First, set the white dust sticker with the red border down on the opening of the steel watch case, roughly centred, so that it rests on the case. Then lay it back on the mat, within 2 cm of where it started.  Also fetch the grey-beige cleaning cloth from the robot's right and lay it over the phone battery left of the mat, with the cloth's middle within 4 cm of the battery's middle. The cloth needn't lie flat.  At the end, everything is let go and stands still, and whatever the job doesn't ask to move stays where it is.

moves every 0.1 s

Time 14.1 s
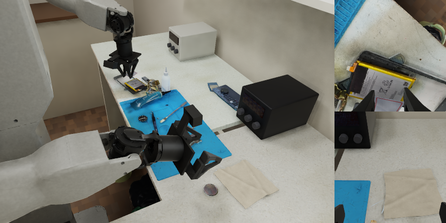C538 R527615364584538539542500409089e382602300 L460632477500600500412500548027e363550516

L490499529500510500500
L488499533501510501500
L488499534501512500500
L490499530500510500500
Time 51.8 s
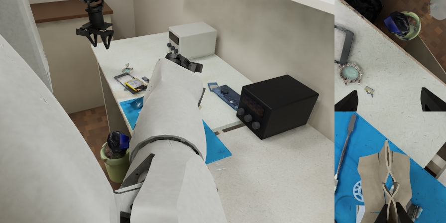C538 R516621413523584550592499460008e498565278 L429617511501600501410501544059e333511518

R475501528500490501493e516495522
R475501528500490500493e519492525
R482496528501490500493
R485489532502491499493
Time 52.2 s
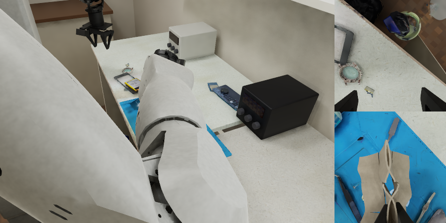C538 R506622423514584552596501473007e503564286 L429617511501600501410501544059e333511518

R483494531501491498493
R479500526500491500493e518490528
R475501527500490501493e520486530
R478496530500489500493e520486533
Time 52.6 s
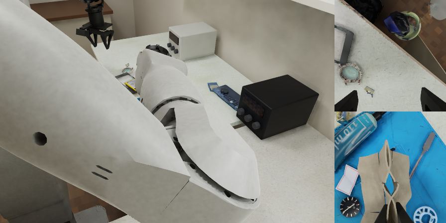C538 R496624430506585552599502485007e507562295 L429617511501600501410501544059e333511518

R489490531501491498493
R483492532502490499493
R477499530500490500493
R478504524499491500493e509494531
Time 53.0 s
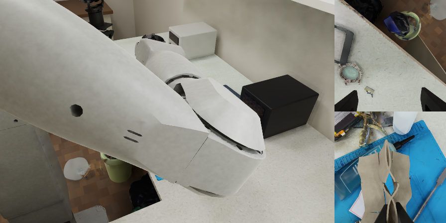C538 R490621443501584554600500499007e512560308 L429617511501600501410501544059e333511518

R478501528500490500493e509493534
R482497533501490499493
R488496531501492498493
R483499531500492499493
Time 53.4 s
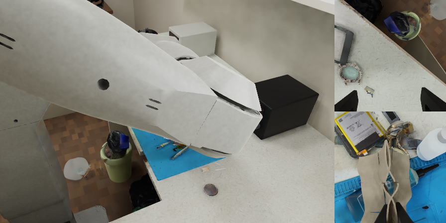C538 R483621454494584554599500511007e514558321 L429617511501600501410501544059e333511518

R480504530498491500493
R485504525499493499493
R486501528500493499493
R485503531499493500493
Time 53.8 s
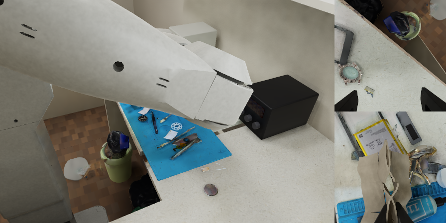C538 R476622462489585552598500521007e514558331 L429617511501600501410501544059e333511518

R491504526498495499493
R485501529499493499493
R482503531499491500493
R490505527499494499493
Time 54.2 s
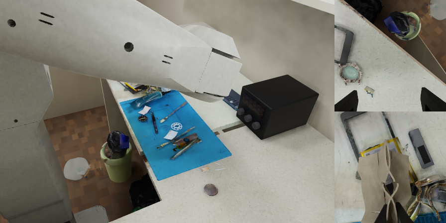C538 R471625474484586548595501530007e512556346 L429617511501600501410501544059e333511518

R488504529500494499493e491501531
R486507527499492500493e489502531
R493508521499495499493
R492511514
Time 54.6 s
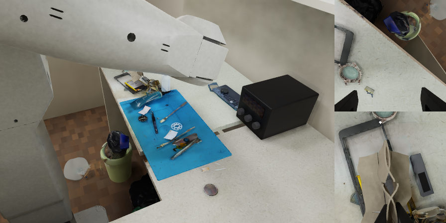C538 R468626483482587547593499538007e509556356 L429617511501600501410501544059e333511518

R491515508
R496517505
R497516502e490517500
R498513500e490518497
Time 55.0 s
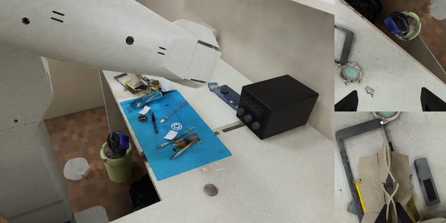C538 R467631485482587547592498538007e507558358 L429617511501600501410501544059e333511518

R495513499
R497512498
R500510499
R499509500
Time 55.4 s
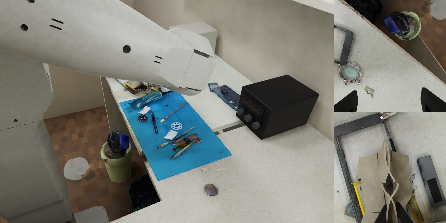C538 R467635484482587546593499537007e505562357 L429617511501600501410501544059e333511518

R497509500e492513498
R496508500e492513498
R495506498
R497504498
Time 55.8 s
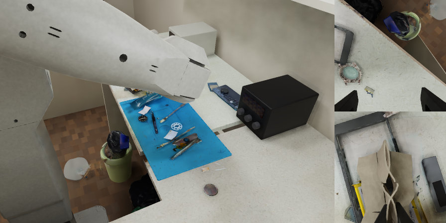C538 R466637484481587547592499538007e503565357 L429617511501600501410501544059e333511518

hold
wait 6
R499503499
R498506499
R499505499
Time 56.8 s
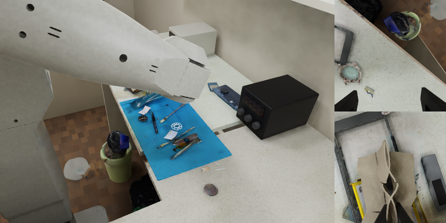C538 R467638484482587546593499538007e503565357 L429617511501600501410501544059e333511518

R497507499
R496508498e493511497
R497507499e493512496
R495509497
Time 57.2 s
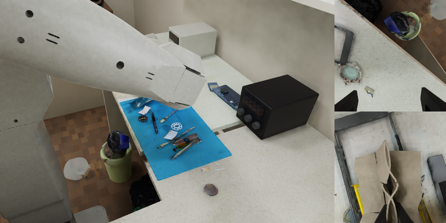C538 R465640484481587546592499538007e501568356 L429617511501600501410501544059e333511518

R497509497
R499506498
R500506499
R500507499
